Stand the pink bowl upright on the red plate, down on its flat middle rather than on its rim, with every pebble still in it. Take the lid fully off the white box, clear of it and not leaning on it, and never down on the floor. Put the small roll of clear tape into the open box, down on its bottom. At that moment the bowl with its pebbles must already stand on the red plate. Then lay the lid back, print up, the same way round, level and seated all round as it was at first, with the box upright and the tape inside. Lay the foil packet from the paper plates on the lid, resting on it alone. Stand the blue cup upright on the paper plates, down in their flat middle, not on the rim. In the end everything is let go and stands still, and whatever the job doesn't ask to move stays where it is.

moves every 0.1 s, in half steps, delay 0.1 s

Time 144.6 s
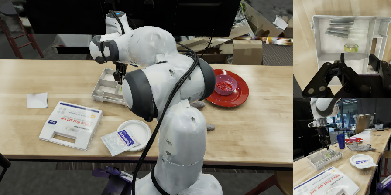C550 R473702444500600499477499403060e516596340

R346510394506502495500e470484460
R328512367511502494500e467480450
R322516344515502493500e465478441
R331518325518502494500e469476433
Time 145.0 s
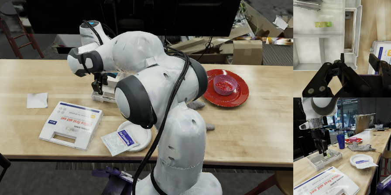C550 R449703427501600498475499403060e511594335

R345520311519502495500e472476428
R367520307520502497500e477478427
R392520313520500497500e482480428
R414520329520500500500e489482433
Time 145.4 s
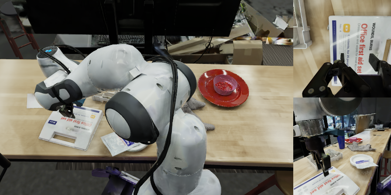C550 R423707396504600504474504403060e506591326

R436516355518500501500e492486440
R455512388517500502500e496488452
R473506432514500505500e499492466
R484500472511500504500e503496480
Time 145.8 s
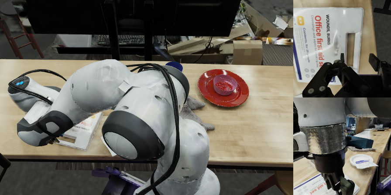C550 R414710371506599509474510404060e505589318

R490496500508498504500
R491494514508498504500
R489494516506498505500
R488494514506498505500
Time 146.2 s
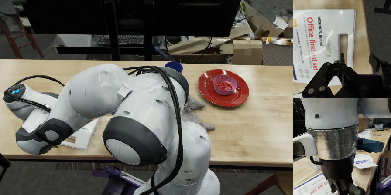C550 R413711368506599511474512404060e505589316

R487494513506498505500
R489496509505498504500
R494496505
R497498502
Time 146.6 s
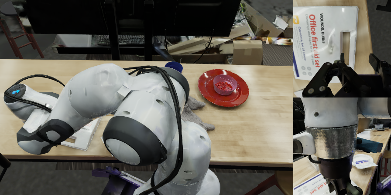C550 R412710369504599513474514404060e505589316

hold
hold
hold
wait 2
R500522503500500500469
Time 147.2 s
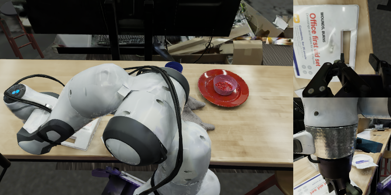C550 R412710369504599514474514404060e505589316

R501540504500500500469
R502552506497500500472
R498552504496500501482
R495550506496500501492
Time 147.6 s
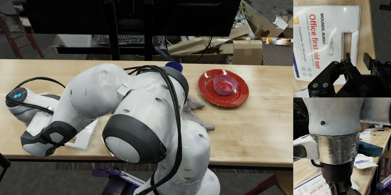C550 R413713370504599516475516405033e504589318

R492544506
R492540506
R491536504
R492534503
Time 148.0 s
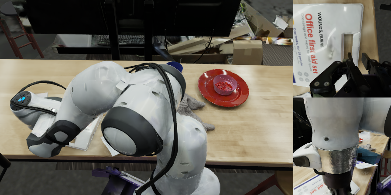C550 R413718371504599516475516405029e503591322

R491530502
R491528502
R491528502
R493524500
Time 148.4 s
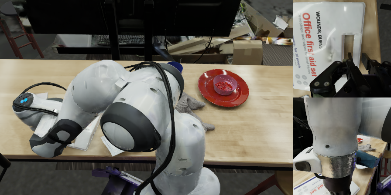C550 R413721371504599515475516405029e503591324

R492520499
R492516499
R492514499
R492514499
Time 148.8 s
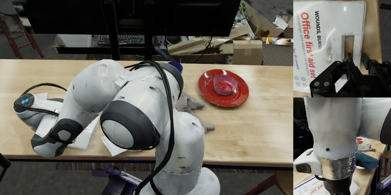C550 R413722371504599515475516405029e502592325

R492514499
R492512499
R493508500
R492502503
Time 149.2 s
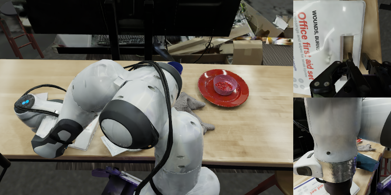C550 R413723371504599515475515404029e502592326

R494502502
R497502502
hold
hold
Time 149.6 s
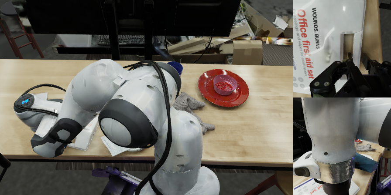C550 R412723371503599514474515404029e501593326

hold
hold
R503502498499500498471
R503502498499500498471
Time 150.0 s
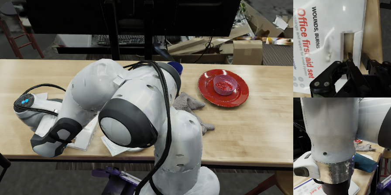C550 R412723371503599514474515404028e501593327

R504502499499500498473
R504502499499500498481
R504502499499500498481
R506502498499500498481
R504490499
R504476499
R504454499
R503432500
